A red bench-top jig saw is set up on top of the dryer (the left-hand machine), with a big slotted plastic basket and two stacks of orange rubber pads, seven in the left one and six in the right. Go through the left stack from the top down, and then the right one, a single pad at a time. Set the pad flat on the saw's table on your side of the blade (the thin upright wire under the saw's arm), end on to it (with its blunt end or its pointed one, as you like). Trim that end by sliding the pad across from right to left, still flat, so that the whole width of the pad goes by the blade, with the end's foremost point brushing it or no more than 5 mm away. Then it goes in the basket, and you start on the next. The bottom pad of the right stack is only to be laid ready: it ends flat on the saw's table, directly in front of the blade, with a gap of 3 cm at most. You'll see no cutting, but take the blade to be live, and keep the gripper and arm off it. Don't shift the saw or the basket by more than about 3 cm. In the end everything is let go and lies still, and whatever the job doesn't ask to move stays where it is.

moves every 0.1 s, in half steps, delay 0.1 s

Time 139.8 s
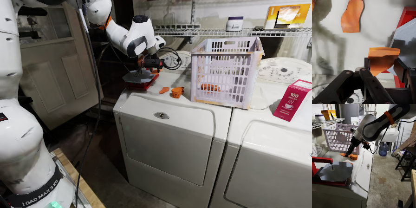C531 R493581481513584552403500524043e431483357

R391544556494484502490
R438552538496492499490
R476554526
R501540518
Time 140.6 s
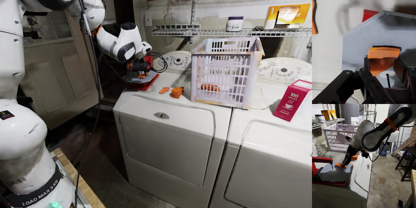C531 R475589488507585551401499514043e429485361

R508500514
R508500512
R508502512
R507502510
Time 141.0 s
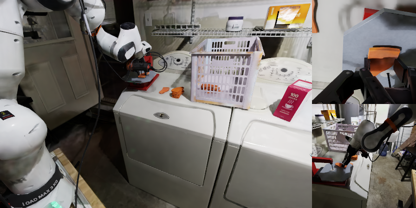C531 R475589489508585551401500515043e429485362

R504502507
R501502504
hold
hold
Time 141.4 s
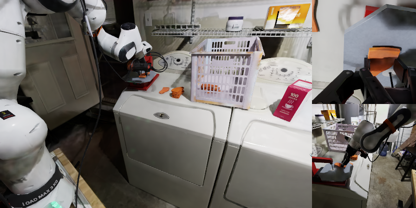C531 R476590490508585551401500516043e429486363

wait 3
R497500490
R494500485
R494502485
R491502484
R491504484
R490502486
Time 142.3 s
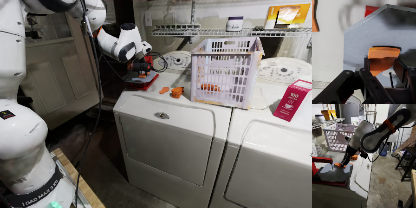C531 R476590490509585552401500516043e429486363

R490502486
R490502486
R490504486501498502490
R490504486
R488502489
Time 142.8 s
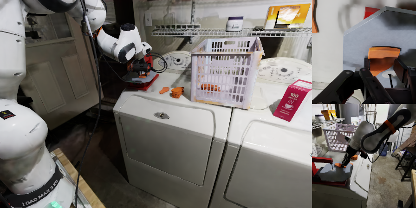C531 R476591490509585551401501516043e429486363

R489500491
R491500492
R491500492
R491500492
R491500492
R491500492
R491500492
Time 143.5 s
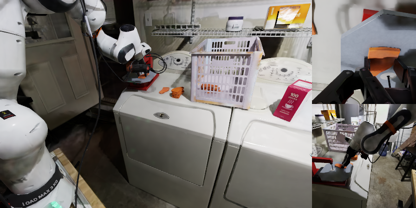C531 R475591489509585551401500516043e429486363

R493500491
R496498493
R489500497498496499490
R481502499
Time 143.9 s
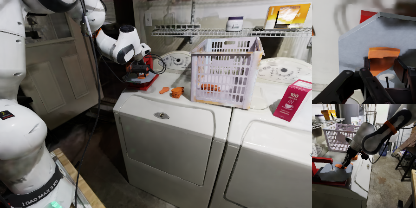C531 R474592489508585552401499516043e429486363

R476504503498494499490
R470504504498494499490
R468504505498494499490
R466504506498494499490
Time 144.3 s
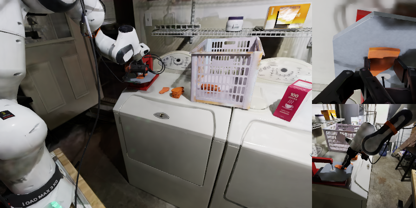C531 R472592490507585552401499514043e429486363

R466504506498494499490
R466504506498494499490
R466504506498494499490
R466504506498494499490
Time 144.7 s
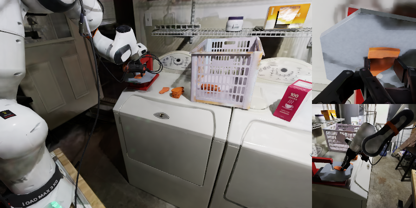C531 R468592491506585553401499512043e428485363

R466504506
R466504506
R464504506498494499490
R457504508498494499490
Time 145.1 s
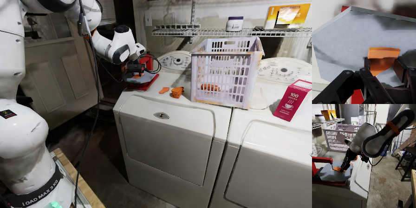C531 R466592492506585553401500511043e427485363

R449504510496492499490
R442504515496492499490
R442504515496492501490
R440504515496492501490
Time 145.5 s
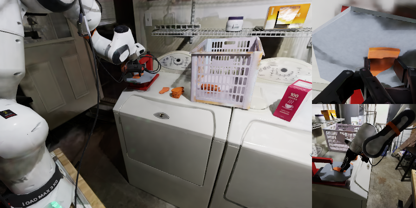C531 R465592492506585553401500511043e427485363

R438494507496492501490
R437482499496492501490
R444464481494492502490
R467448457494492500490
R516428427489492499490
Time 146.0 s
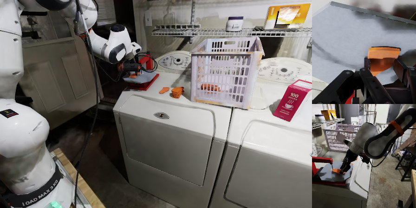C531 R459589492504584553400500507043e425484361

R550414407486490496490
R584398401483484492490
R604388404481482491490
R623382413480478487490
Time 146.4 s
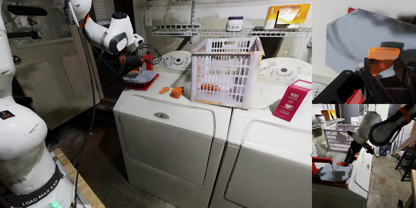C531 R466577482503587550400503502043e423478352

R635378426481474485490
R648380443480470481490
R655382453479468479490
R664388463478468475490
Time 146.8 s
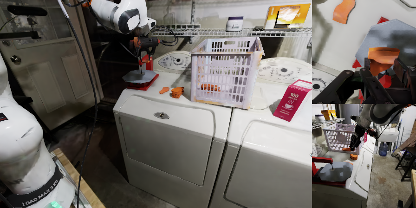C531 R486559470505590544401510490043e423475343

R669392472478466473490
R677402480477466469490
R686410488476464467490
R695422492477464465490
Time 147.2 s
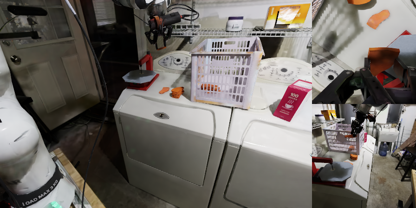C531 R508541463511592538407523473043e428476344

R702428494477464465490
R705442495479466464490
R705452495479466464490
R696474500481466464490
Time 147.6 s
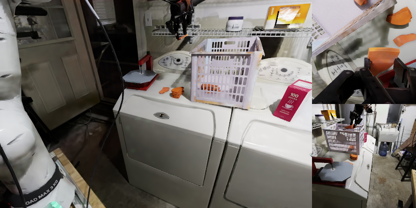C531 R535529459521592534418535455043e439483350

R688492502481464464490
R669522508480462466490
R653546510480462468490
R627580516479460471490
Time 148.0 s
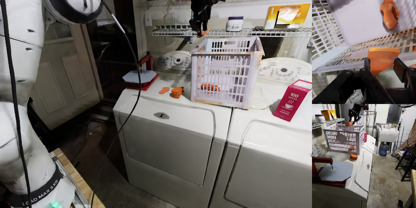C531 R559528458530589533435545438043e451494357

R606604520480460473490
R582628524479458477490
R565642525478456481490
R545652520475454486490
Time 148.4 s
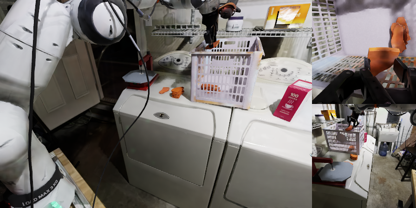C531 R573544459532589532455544422043e460505362

R536656517476454488490
R525650507475456493490
R516642499476458496490
R512618490477464500490
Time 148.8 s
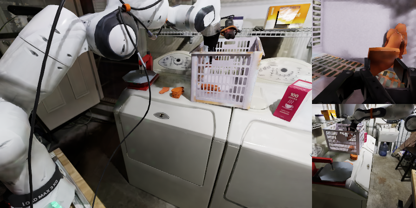C531 R576567460527592528476535409043e465515365

R510598483480468502490
R507570481482476503490
R505550480485482504490
R504526486488490501490
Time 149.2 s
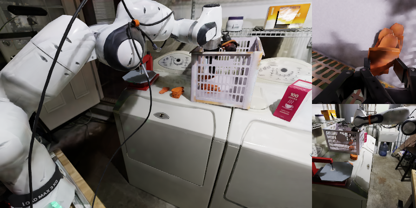C531 R576582458521595524490527404043e468521366

R504514493492494500490
R503506497493498498490
R502506499494498500490
R503506497494500500490
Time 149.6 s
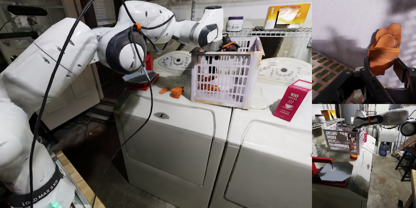C531 R576584457519595524493525404043e469523366

R503508497494500500490
R506506498
R504504501
R503500503
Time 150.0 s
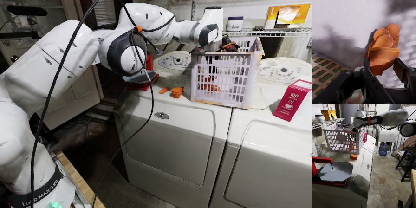C531 R576585456519596521493523403043e470525366

R501498504
R499496502
R499498502
hold
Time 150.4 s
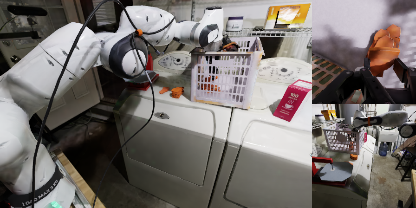C531 R577585456519596521494523403043e470526366

hold
hold
hold
hold
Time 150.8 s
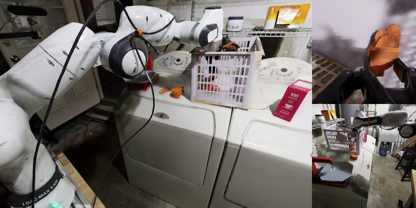C531 R577585457519596521493523403043e470526367

R499500498499500498514
R499500498499500498514
R499500498499500498514
R499500498500500500509
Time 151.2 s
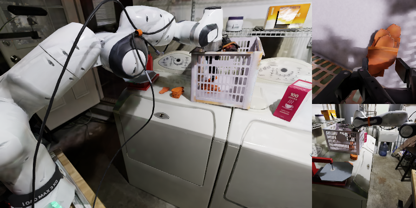C531 R577585457519596521493523403052e470527367

hold
hold
hold
hold
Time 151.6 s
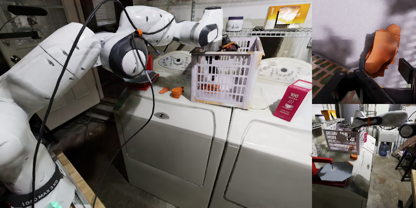C531 R577585456519596521493523403057e470526367

hold
hold
R498496501
R496472509505506496500
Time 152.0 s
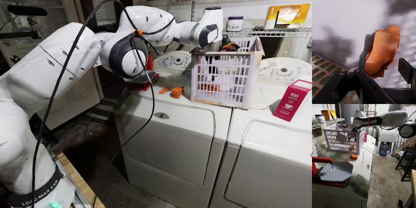C531 R577585456520596521493523403057e470526367

R497450520509514495500
R491416526513524496500
R485392529518532497500
R481370526520540498500
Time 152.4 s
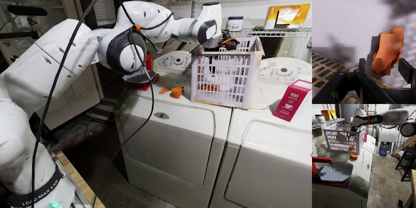C531 R577578459524594524486528405057e468523367

R475358522521544500500
R466352512522548504500
R457352504521550509500
R443364498519554515500
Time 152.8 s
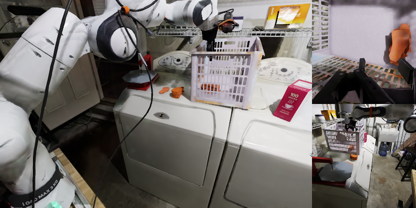C531 R575555463532590528467539414057e464514366

R431374493518556520500
R420398496517558524500
R411418501516558527500
R400454506515560529493
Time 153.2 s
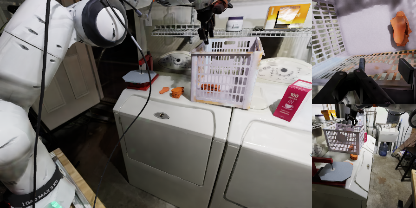C531 R567535463535590528441544432057e458506365

R393482510513560532493
R384518515516562535493
R376542517517564537500
R371570516521564536500
